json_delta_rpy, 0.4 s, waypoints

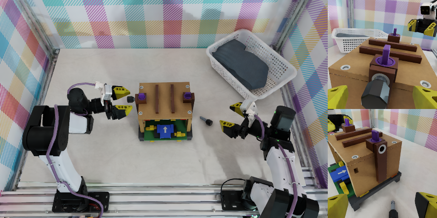R 261 -227 190, 59 78 -21, 80 -60 1, 68. L 341 134 174, 20 -98 1, -98 -19 10, 67. Camera -159 -6 967, 50 1 -87, -1 -100 -1

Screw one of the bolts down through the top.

{"right": {"position": {"x": 0.0, "y": 0.1, "z": -0.1}, "rotation": {"roll": 0.0, "pitch": 0.1, "yaw": 0.0}, "grip": 0.74}, "left": {"position": {"x": 0.8, "y": 4.6, "z": -1.0}, "rotation": {"roll": -18.7, "pitch": 57.7, "yaw": -12.4}, "grip": 0.53}}
